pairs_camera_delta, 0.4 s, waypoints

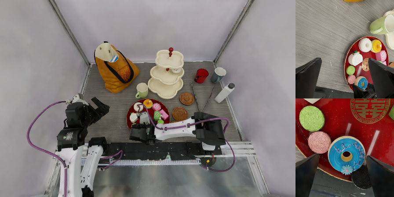R -18 214 813, -16 -8 98, 96 -24 13, 85. L -259 68 702, 0 -40 92, 79 -56 -24, 86. Camera 854, -2 -50 -87

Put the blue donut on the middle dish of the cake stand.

R: position x=+6 y=+6 z=+10 rotation rx=-0.5 ry=+0.7 rz=-1.2 grip=+1 | L: position x=+0 y=+0 z=+0 rotation rx=+0.1 ry=+0.0 rz=+0.1
